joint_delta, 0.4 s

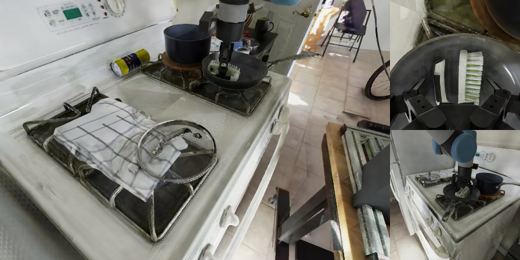R joints -194 -67 110 -133 -90 -37, 568 -6 60, 0 0 -100, 38 -92 1, 85. Camera 339 515 362, 37 -59 -71, -83 -56 3

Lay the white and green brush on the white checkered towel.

R500505500499500506458
